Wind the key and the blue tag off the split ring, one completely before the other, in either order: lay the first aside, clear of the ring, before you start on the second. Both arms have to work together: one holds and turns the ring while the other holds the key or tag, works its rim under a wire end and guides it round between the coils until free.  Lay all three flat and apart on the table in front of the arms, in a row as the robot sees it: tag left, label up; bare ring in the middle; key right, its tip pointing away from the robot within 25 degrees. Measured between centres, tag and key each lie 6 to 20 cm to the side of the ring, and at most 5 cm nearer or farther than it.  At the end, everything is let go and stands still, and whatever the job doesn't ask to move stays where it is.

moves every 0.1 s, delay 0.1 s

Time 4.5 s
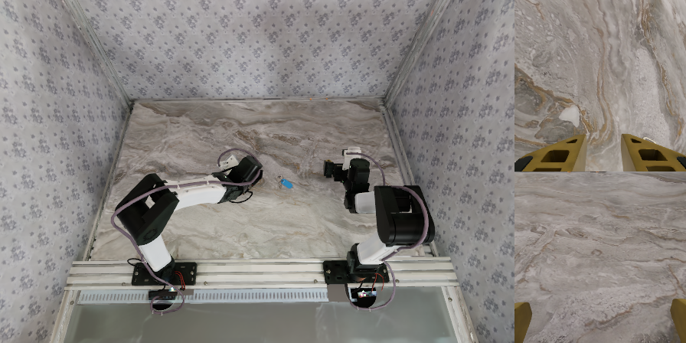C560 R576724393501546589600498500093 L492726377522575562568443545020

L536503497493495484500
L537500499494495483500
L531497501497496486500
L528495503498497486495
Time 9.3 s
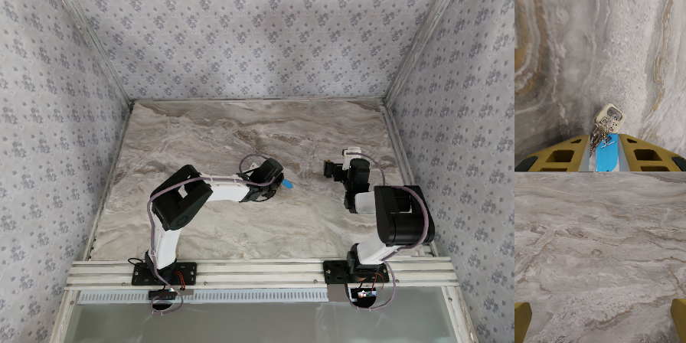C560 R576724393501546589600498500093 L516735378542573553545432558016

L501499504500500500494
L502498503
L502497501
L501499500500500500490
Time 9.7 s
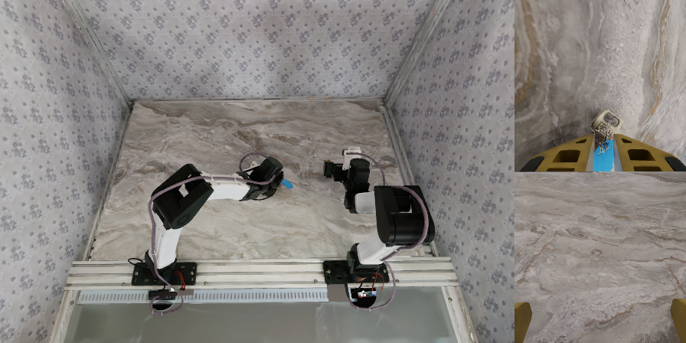C560 R576724393501546589600498500093 L517735379542573554545432558010

L500500500500500500490
L499500500500500500495
L499500500500500500495
L499500499500500500495
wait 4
R490490494501493501490 L499496500503505505495
R480480487501487502490 L499492500506511509495
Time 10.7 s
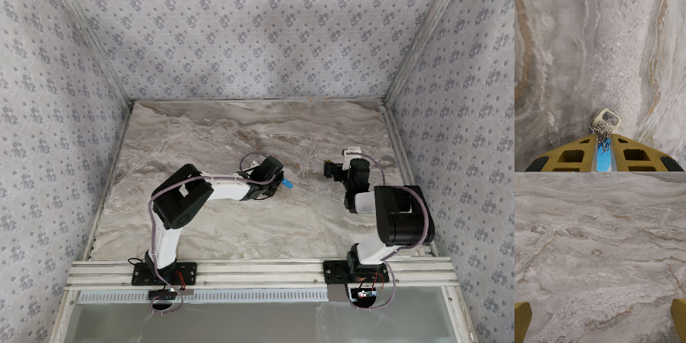C560 R576724393500546589600498500091 L517735379542573554545431557006

R480480486502487502495 L499492500506510508495
R475475484502483502491 L500487499507513510495
R470480481500480501491 L499482499508516512495
R475489482498483501495 L500482499507513510495
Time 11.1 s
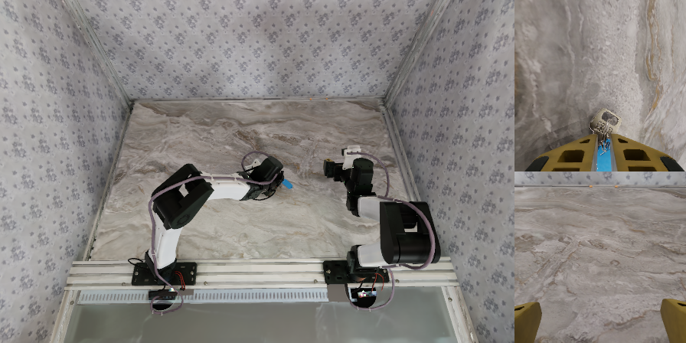C560 R571716390489543590599501511077 L517735379542573553556432548006

R473486481499481501491 L499478499508514511495
R470487479499479501492 L499474499509516512495
R465482477500477502489 L499468499510519513495
R463477477502475502492 L500462499512521513495
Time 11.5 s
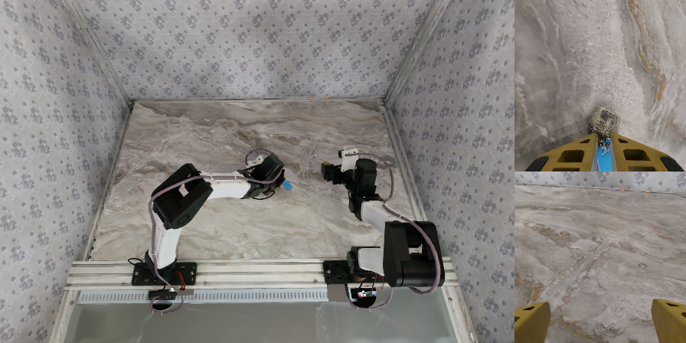C560 R564711385474542587596503527065 L517734379541575552570437534006

R462478477501475502489 L499460499512522513495
R461478478501474502493 L498461498512522513495
R460474480503474502491 L495462495512522513495
R461471481504474502494 L492463491512522513495
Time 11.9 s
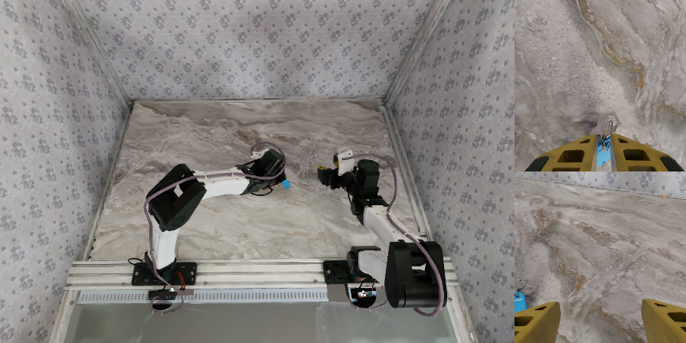C560 R555707379455541580588506546052 L517727380543575551582445512006

R461471480505474503492 L490463487512523513495
R462472480505475503494 L488463485512523513495
R462474480505475503492 L484465482511523514495
R463474480505476503495 L480469479511523514495
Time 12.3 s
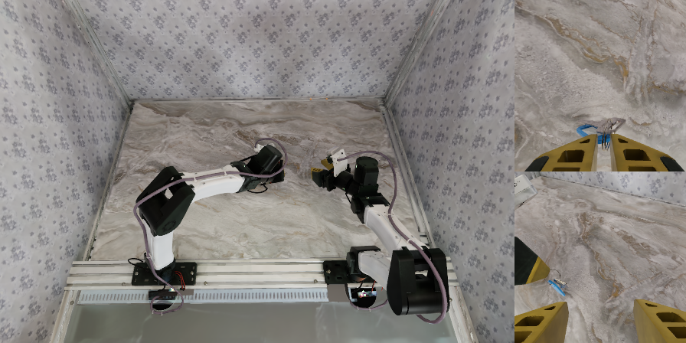C560 R545702374438538569576508564041 L516719378545574550588455487006

R464474481505476503494 L477474475510523515495
R465476481505476503500 L475478472510523515495
R466478481505477503494 L474481471509523515495
R467482481504477503500 L474482470509524515495
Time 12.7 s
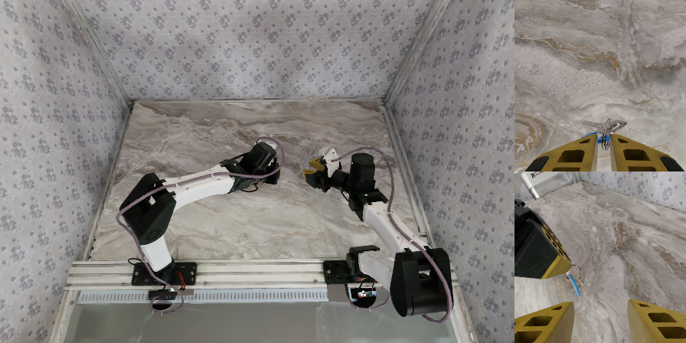C560 R536697369424534556561508579033 L512710373547573549588468463006

R467485482504478503495 L474482470510524514495
R468485483504478503500 L473482470510524514495
R468485483504478503500 L474483470510524514495
R469484484505478504500 L475484471510524514495
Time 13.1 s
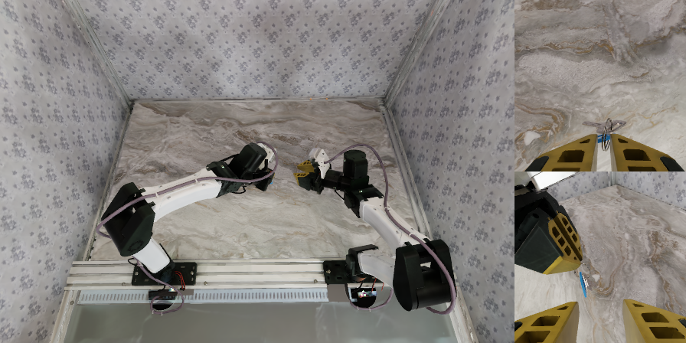C560 R527695365414532540545509589028 L506704367549573547580484441006

R470485484505478504500 L476486472509524513495
R470486485506479504500 L476488472509524513495
R470485486507479504495 L477489474509524513495
R471485487508479505495 L479490474509524513495
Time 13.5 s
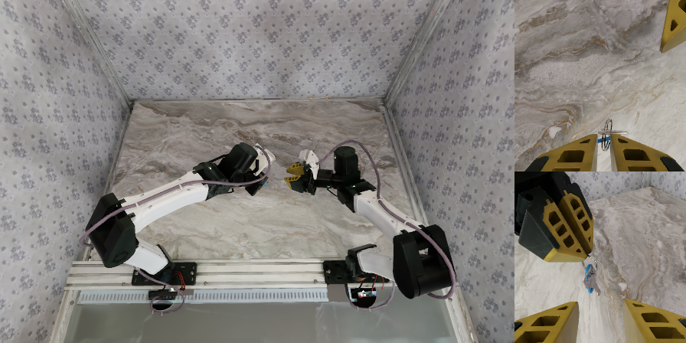C560 R519695360408530524528510596027 L501698362551574544565500424006

R479484491508484505500 L483494479506518510495
R481485492508486505500 L485496481505517509495
R481485492508486505500 L487496483504516508495
R480485492507486505500 L487494484504515507495
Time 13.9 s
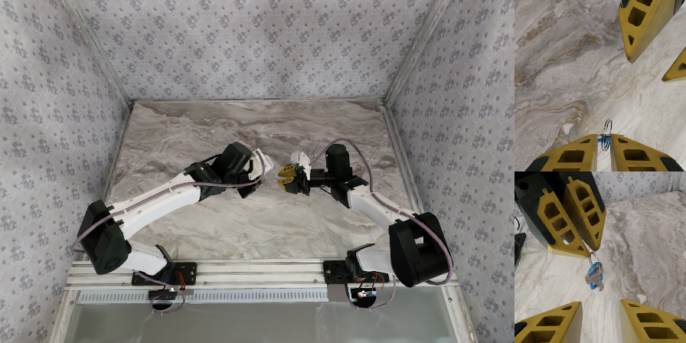C560 R513695358405528512515510598023 L499696358552575541550513414006

R485486494507489504500 L490493485503511505495
R487486495506490504500 L492491487503510503495
R488487495506490504500 L493490488503510503495
R486488495506490504500 L494489489503510502495
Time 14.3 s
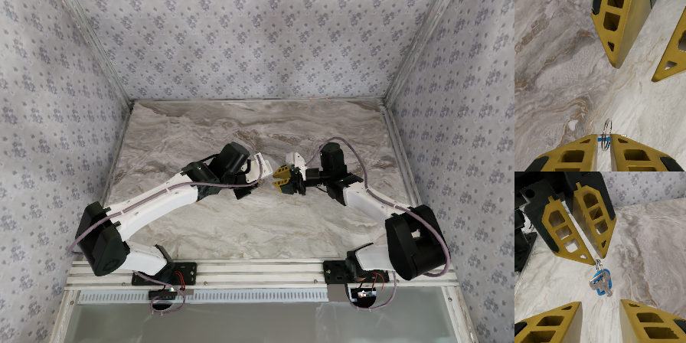C560 R509695356404527505507508599023 L497696357552576538539519410006

R486489494506490504500 L494487490503510502495
R486489494506490504500 L494485490504510502495
R488488496506491504500 L495484490503508501495
R491488497506493504500 L496483491502506499495
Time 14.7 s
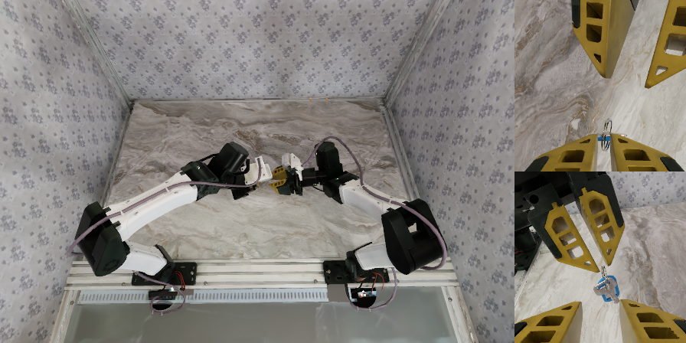C560 R507695355403526499502508600023 L496696356551578536530523407006

R494488498505494504500 L497483492501504498495
R495488498505495504500 L497484493501503497495
R495488498504495504500 L497484493501502497495
R495489498504495503500 L497484493500501497495
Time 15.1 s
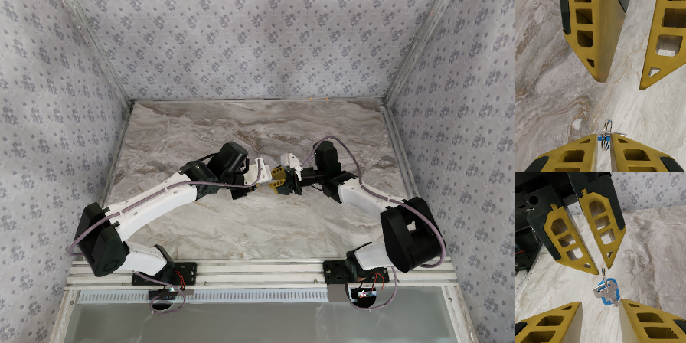C560 R506695355403525498500507600023 L496696356552578535527524407006

R496490498504496503500 L498486494
R497494498503497502500 L499492496
R499498499 L499500498
L499503499
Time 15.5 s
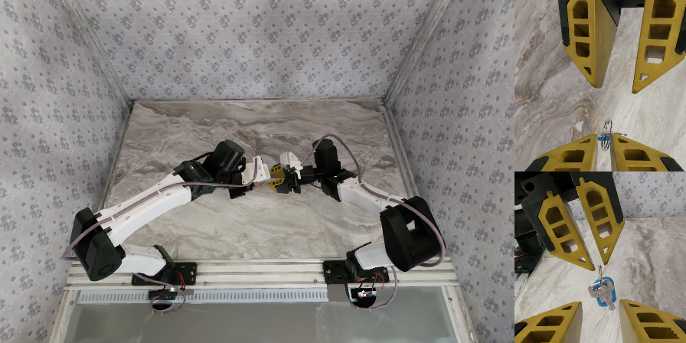C560 R505692355403522495496503600023 L496691354555576536526525407006

L500503500
L500502500
hold
hold
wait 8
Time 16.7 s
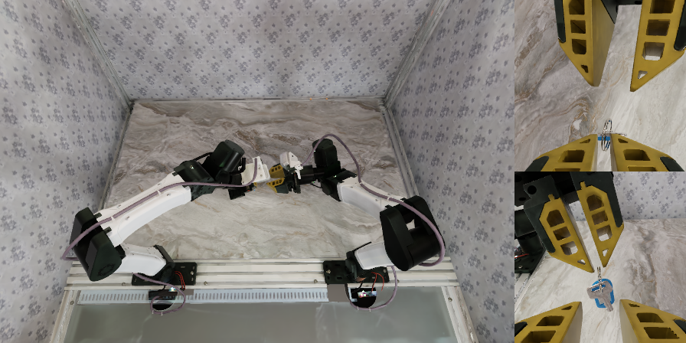C560 R505692354403522494495503600023 L495692354554576535526524407006

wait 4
R497500500499499499500
R494500500499497499500
R491501499499496499500
R490504496498495499500
R493505494497496499500
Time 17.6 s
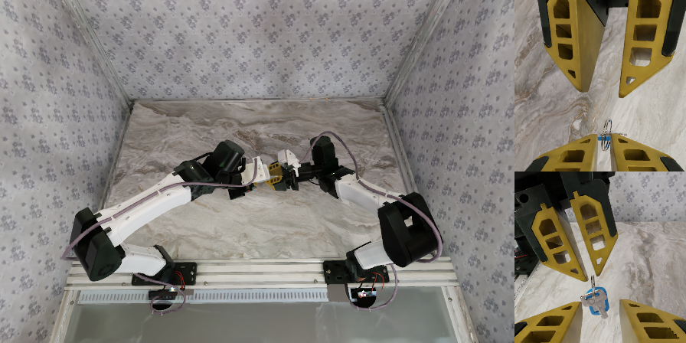C560 R503691356403522493493501600023 L495692354554576535526524407006

R494505494497497499500
R493503495498497500500
R494503495498497500500
R493503497
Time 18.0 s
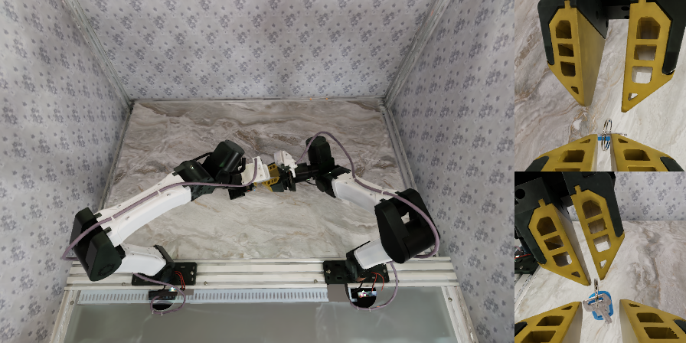C560 R501692355403522490491503600023 L495692354554576535526524407006

R492502497
R493500498
R495499499
R497498501
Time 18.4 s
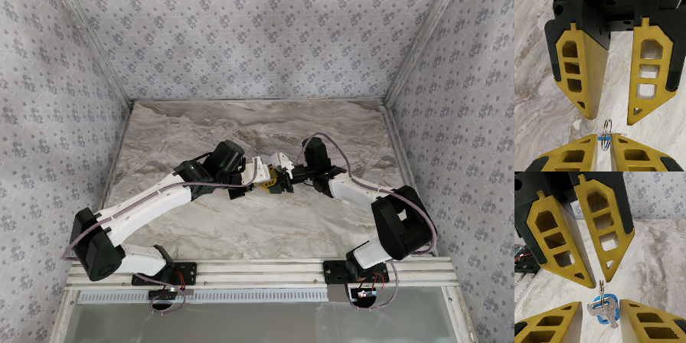C560 R499694354403523488488504599023 L495692354554576535526524407006

R498498501
R498498501
R498499501
R498499501
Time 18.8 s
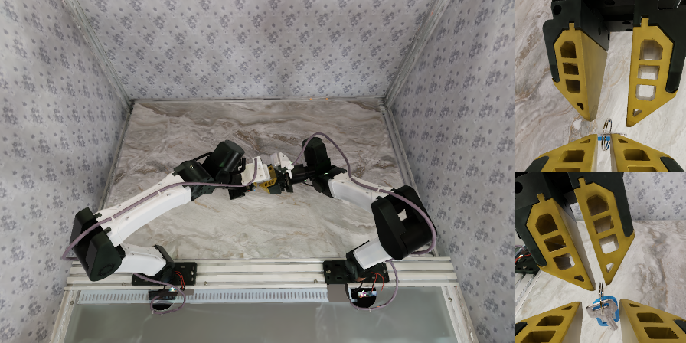C560 R499693354403522488488503599023 L495692354554576535526524407006

hold
hold
hold
hold
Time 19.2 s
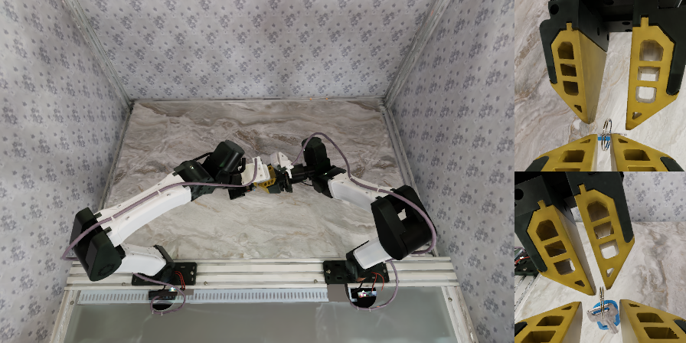C560 R498693354403522488488503599023 L495692354554576535527524407006

hold
hold
hold
hold
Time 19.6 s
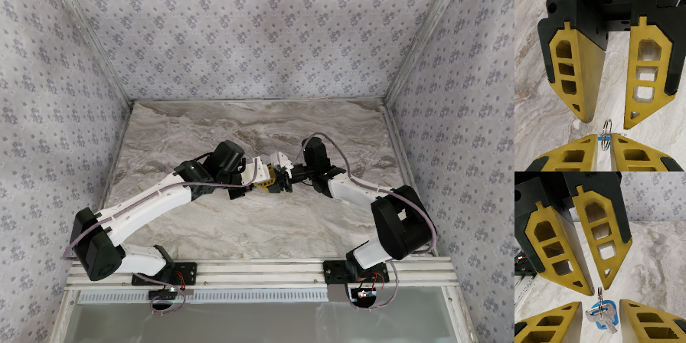C560 R498693354403522488489503599023 L495692354554577535526524407006

R500501499500500499477
R500501499500500500476
R500501499500500500493
R500501499500500500495
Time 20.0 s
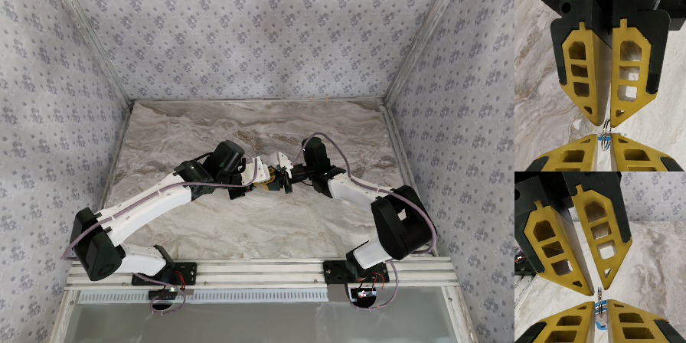C560 R498693354403522489489503599006 L495692354554576535527524407006

R500501500500500500495
R500501500500500500495
L500500500500500500514
L500500500500500500511
L500500500500500500508
hold
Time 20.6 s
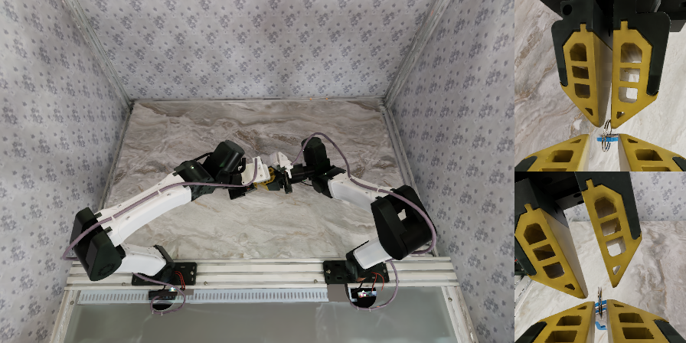C560 R498693354403522489489503599006 L495692354554576535527524407016

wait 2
L498497499
L495494497
L490488492500496496504
L484482488500492492500
R501501499490501499495 L481481484500488487500
R501501499481503498495 L483479484501486484500
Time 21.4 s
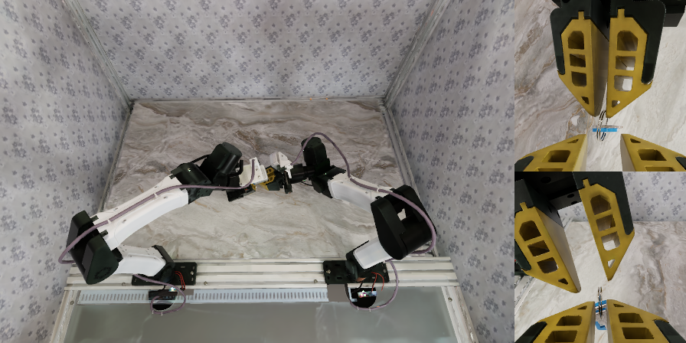C560 R498693354403522489489504599005 L493692352555575536531522407020

R501501499469506497495 L487484486502485482500
R501500499462508496495 L492489488502484482500
R501500499454509495495 L495492490502484481500
R501500499449510495495 L497491493502483481500
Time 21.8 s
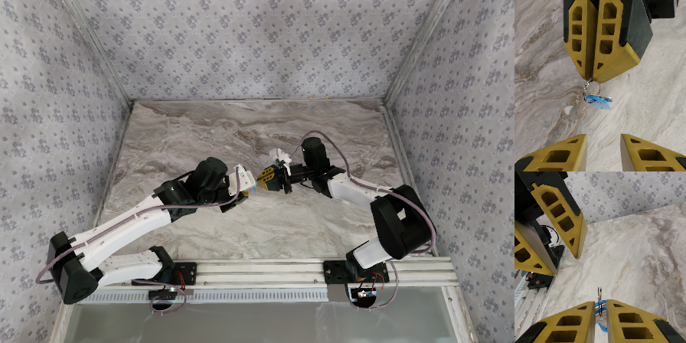C560 R498693354403522488495530595005 L488692346559568544545517413020

R501500499444511494495 L498492495503482480500
R501500499441512494495 L498492496503482479500
R501500499439512494495 L499493498503481478500
R501500499438513494495 L499493501503481478500
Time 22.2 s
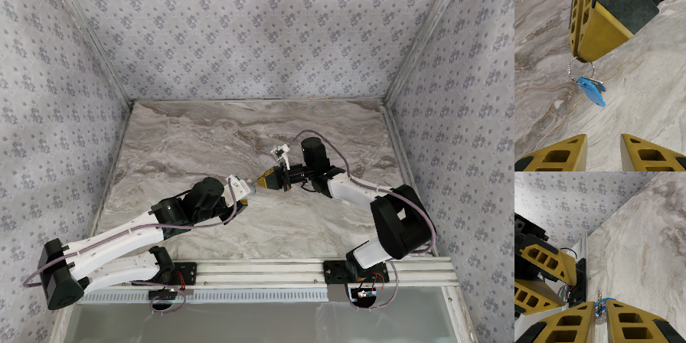C560 R498693354403522488508572569005 L487696341560560552559510420020

R501500499439512494495 L501492503504481477505
R501500500441512494495 L501492504504480477505
R501500499457509496495 L501486506504484481500
R501500499462508496495 L502484508504485481500
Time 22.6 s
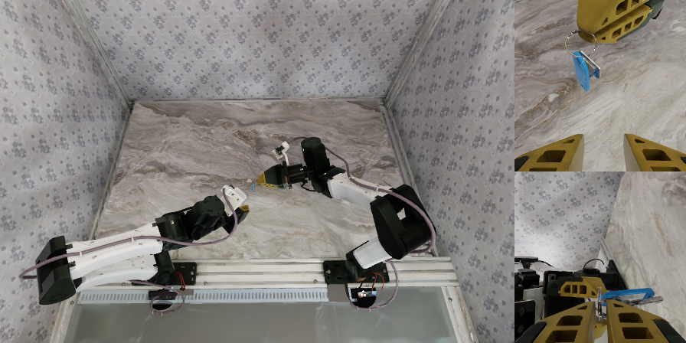C560 R498693354403521488519596518005 L487701339559552561571503429024

R501500500466507497495 L502483509504486481500
R501500499468506497495 L502490507503487483500
R501500499473505497495 L503492507502488485500
R501500499476504498495 L504491510502488485500
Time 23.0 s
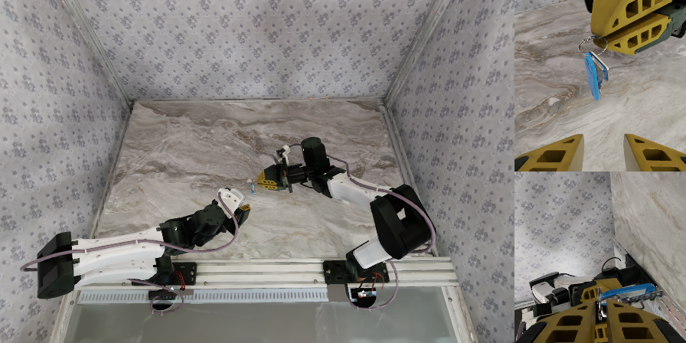C560 R498693354403521488522596485005 L488702340558543569578495437024

R501500499478504498495 L504491510502488485500
R501500499482503498495 L504490509503489487500
R501500499488502499495 L502489507503492489500
R501500499493501499495 L501487505503495491500
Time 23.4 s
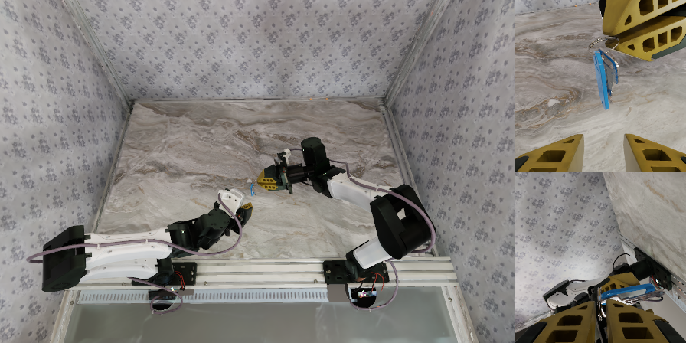C560 R498693354403521489524591466005 L489703342555538574582489445024

R501500499496500499495 L499487504502496493500
L499489503502497495500
L499491502501498496500
L499491502501498497500
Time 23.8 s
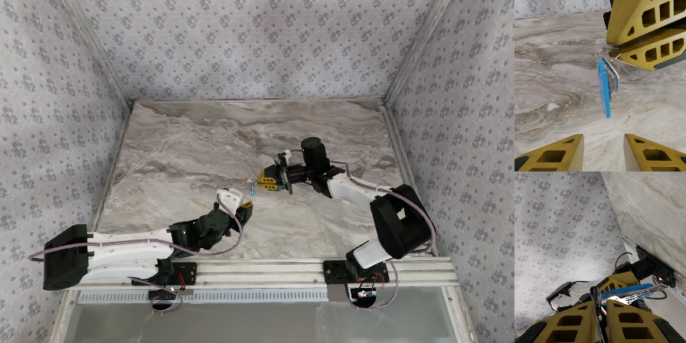C560 R498693354403521489524590463005 L489702343555535576583486447024

L500493501501499497500
L500493501
L500494500
R500497500 L500495500
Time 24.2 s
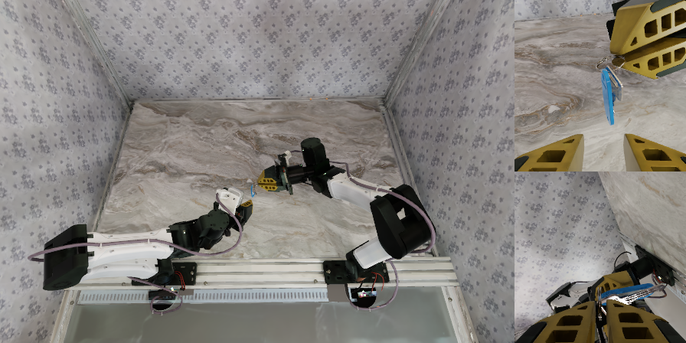C560 R498694353403522488525589461005 L489701343554534577584485448024

R500496501 L500497500
R499496501
R499497500
R500498499
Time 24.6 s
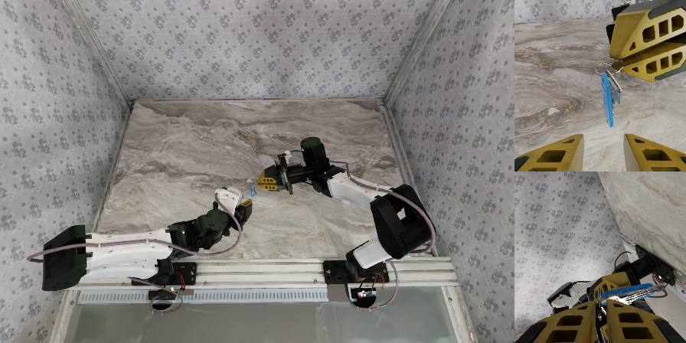C560 R498693354403522488525589461005 L489700343555533577584484448024

hold
hold
hold
hold
hold
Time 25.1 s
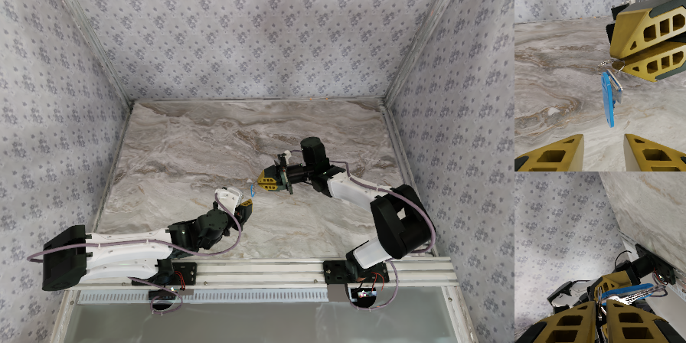C560 R498693353403521487525589461005 L489700343555533577584484448024

L503500501501497498500
L506501502501494496500
L508504505501492495500
L508506507501492495500
L505503508501493495500
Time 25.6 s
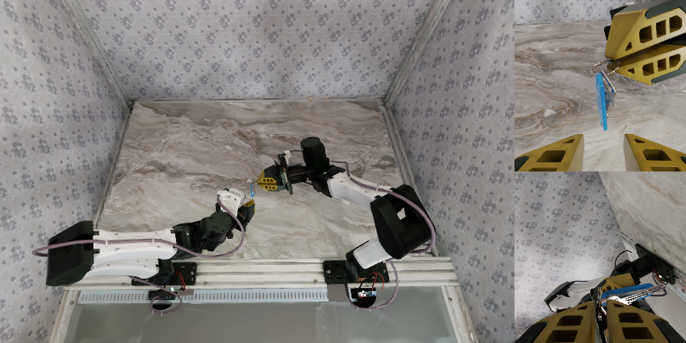C560 R498693353403521487525589461005 L491701343553531579585482450024

L504500507501494495500
L504501507501495496500
L505503507501496498500
L505504508
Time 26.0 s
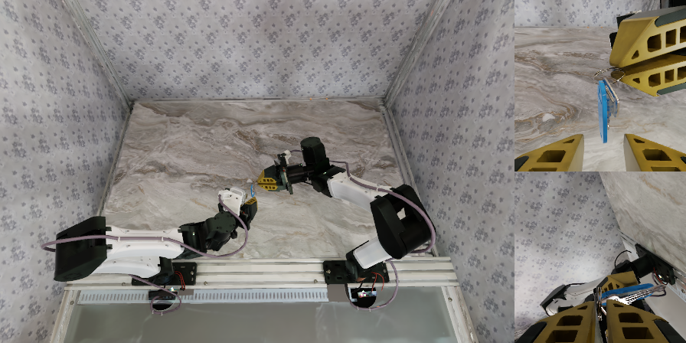C560 R498693353403521487525589462005 L493701345550528582586479454024

L505503509
L505502507
L504501506500499500492
L503500505500499500492
